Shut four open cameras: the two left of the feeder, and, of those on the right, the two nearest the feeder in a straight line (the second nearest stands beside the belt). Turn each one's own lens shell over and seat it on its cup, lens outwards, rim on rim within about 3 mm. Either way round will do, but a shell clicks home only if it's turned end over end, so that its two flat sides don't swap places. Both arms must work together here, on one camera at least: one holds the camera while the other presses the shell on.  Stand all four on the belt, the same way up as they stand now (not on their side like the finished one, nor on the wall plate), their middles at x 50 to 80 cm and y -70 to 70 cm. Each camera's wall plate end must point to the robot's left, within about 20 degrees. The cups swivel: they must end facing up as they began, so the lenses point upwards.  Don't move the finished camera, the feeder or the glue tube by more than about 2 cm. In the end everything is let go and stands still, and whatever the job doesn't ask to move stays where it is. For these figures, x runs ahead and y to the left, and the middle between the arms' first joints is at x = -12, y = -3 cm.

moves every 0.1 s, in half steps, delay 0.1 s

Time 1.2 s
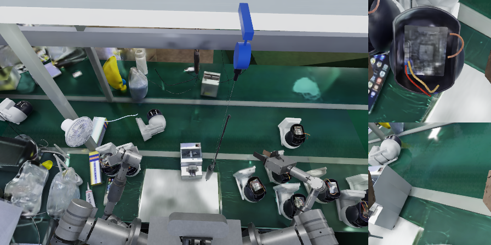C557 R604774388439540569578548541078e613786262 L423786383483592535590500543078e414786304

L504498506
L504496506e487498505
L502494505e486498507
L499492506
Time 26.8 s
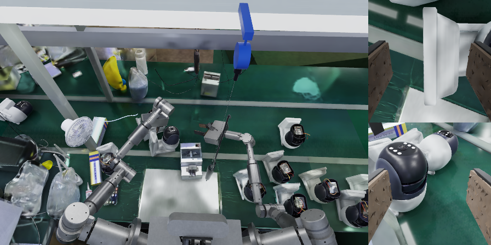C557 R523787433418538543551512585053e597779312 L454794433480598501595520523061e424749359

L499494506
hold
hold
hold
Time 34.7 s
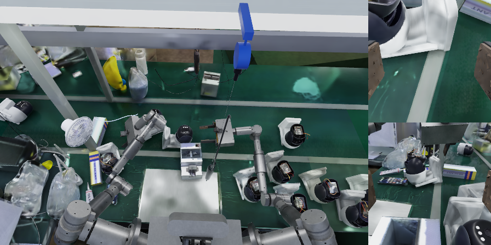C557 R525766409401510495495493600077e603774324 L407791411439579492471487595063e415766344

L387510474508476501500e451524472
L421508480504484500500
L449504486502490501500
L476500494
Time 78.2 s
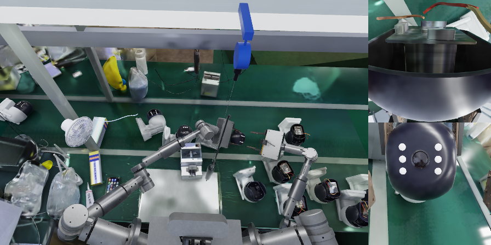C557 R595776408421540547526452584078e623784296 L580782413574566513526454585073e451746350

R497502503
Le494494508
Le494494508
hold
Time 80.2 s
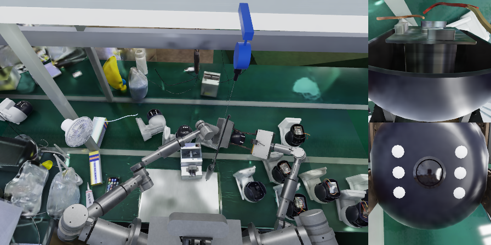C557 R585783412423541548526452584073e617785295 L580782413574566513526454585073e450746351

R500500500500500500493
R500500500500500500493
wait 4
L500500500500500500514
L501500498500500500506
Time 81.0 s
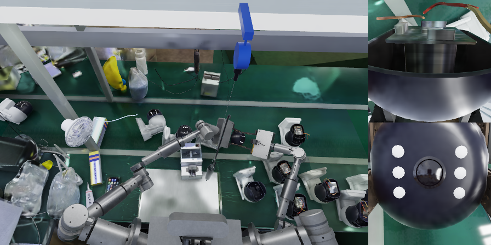C557 R585783412423542548526452584073e617785295 L580782413574566513526454585075e450746351

hold
hold
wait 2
L489490500
L477482497
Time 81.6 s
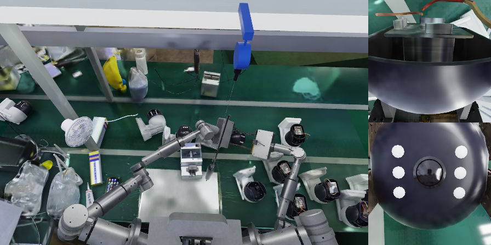C557 R585783412423542548526452584073e617785295 L580780412575565513526453585079e448747351

L451460491
L429444488
R502500490498504499490 L419436490
R507500479495508498490 L417436489
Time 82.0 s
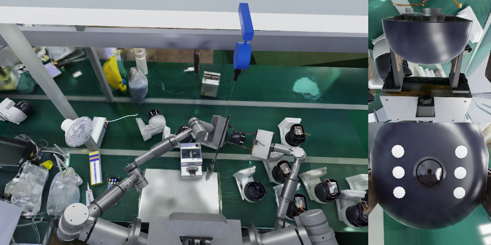C557 R585783411423542549526452583073e616785293 L568769410575565513526453585079e440749353

R514498454487520494490 L440452493514512502500
R519498432484530493504 L462472496526522505500
R526500408479538488500 L475484498544536509500
R530500393473546486490 L480490500559550511500
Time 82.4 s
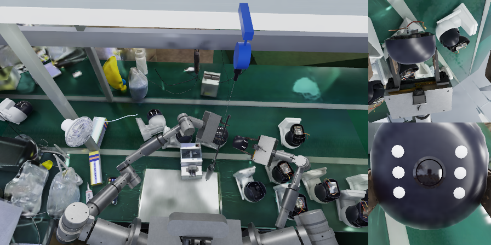C557 R590782398437552557541460582073e611786280 L558761409575565514541439568079e431750356

R533498386471548487490 L483488499564556513500
R534498384471548487504 L483486499567556512500
R534498384472550485500 L482488501567558512500e475488513
R534498384472550485490 L480488500567558512500e477488512
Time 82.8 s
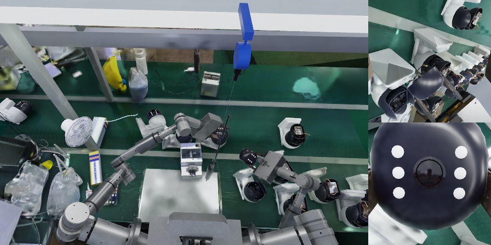C557 R596781374465570562566471569073e604785260 L555758408575565514565424507079e425747359

R534496384472548485490e485480425 L483488499567558512500
R535496382471548487490e503482440 L483488499567556512500
R531498396475542487490 L483486499567556512500
R527500411479538488490 L481486498567558512500
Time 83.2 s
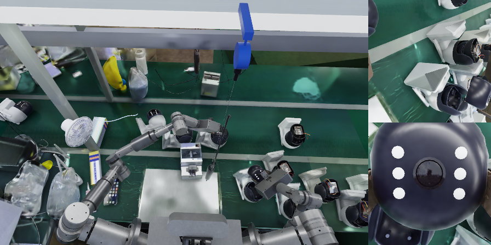C557 R603781350493584553584476549073e600781246 L551756408575565514560443444079e419744362

R517522442484526493490e518486455 L480486500569558513500
R510542467489516495490e537480438 L483486499567558512500e479486508
R507544485495508496490 L483488499567558512500e482488507
R502538496 L483488499567556512500
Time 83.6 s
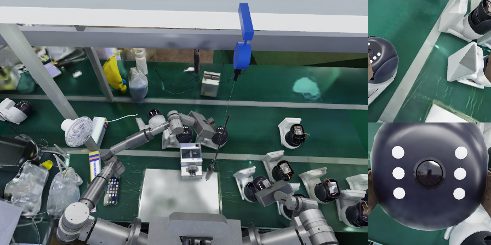C557 R605787342503588547590477538073e602778238 L548753408575565513527488404079e414739365

R500520500 L483490499559548511500
R501506498e521500498 L487490501551542509500
Re521504503 L491494500532528508500
L494496499518516504500
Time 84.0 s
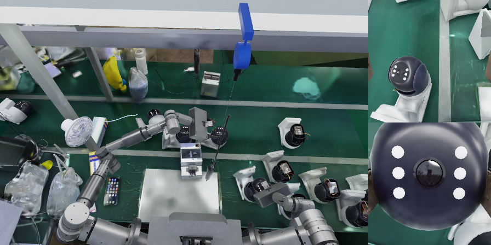C557 R606790342504589546590476537073e604776233 L545751408575565514497525403079e410736366

L498498499510508502500
hold
Le505508498
Le503508497
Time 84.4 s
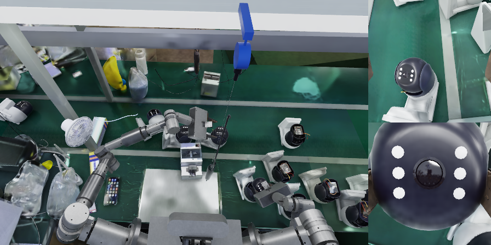C557 R606790342504589546590477537073e605776233 L544750408575565514493529405079e409735367

hold
hold
hold
hold
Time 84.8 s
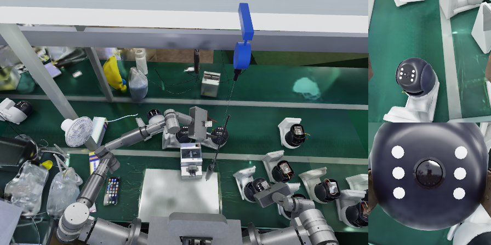C557 R606790342504589546590477537073e605776232 L545750408575565514493529405079e410736367

R502512501
R502526501
R503524499
R501516498e507496494
R495510498
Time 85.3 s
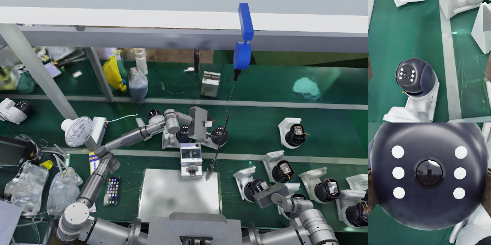C557 R606794342504589546590477537073e606774229 L545750407575565514493529405079e410736367

R488508497e498498495
R485506495e495498496
R485506493
R491508496497500501490
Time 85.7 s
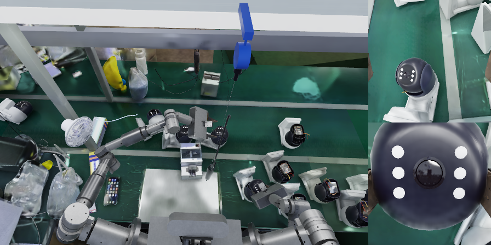C557 R603795341503589546590477538073e606773228 L545750407575565514493529405079e410736367

R496510498497498503490
R501512503494498513490
R505514504492498518490
R508514508492496518490
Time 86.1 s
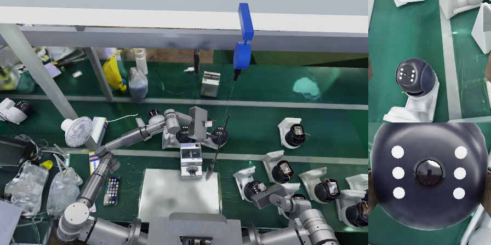C557 R603798341496590543591485539073e606774230 L545750407575565514493529405079e410736367

R508512508492496518490
R506510507493498515504
R506508507496498509500
R503504503498500504514
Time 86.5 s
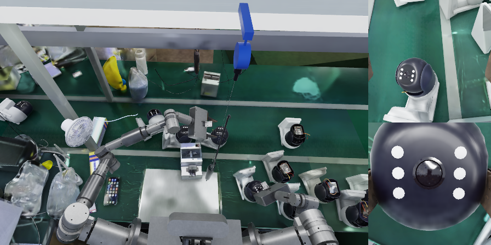C557 R604800342486591538591497542073e607777236 L545750407575565514493529405079e410736367

R500500500499500502506
hold
hold
hold
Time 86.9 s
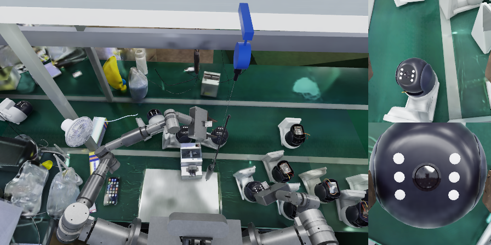C557 R604801342485592537591498542077e607778237 L545750407575565514493529405079e410736367

hold
R501492498
R501482498
R500464500
R497452501
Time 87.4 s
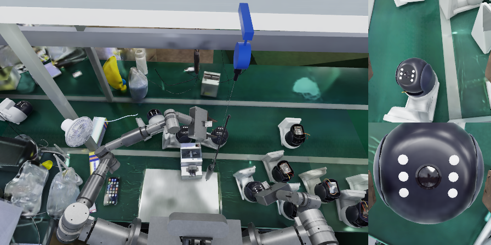C557 R604797342485592537591498542077e608779240 L545750407575565514493529405079e410736367

R493462510
R493478516504500500500
R495490511e508504512
Re509502504
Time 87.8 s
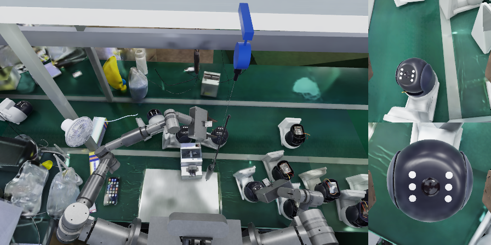C557 R603791344485591538591497542077e609782247 L545750407575565514493529405079e410736367

hold
hold
hold
R498510504501498503460
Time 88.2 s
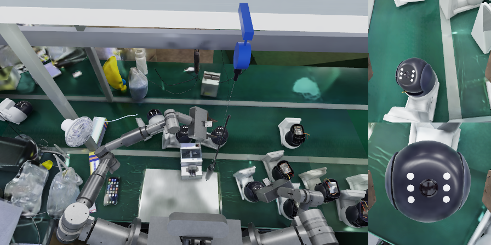C557 R603791344485591539591497542077e610782246 L545750407575565514493529405079e410736367

R495522506503498503460
R495528506501498503469
R496530505501498503486
R497524503502500501493
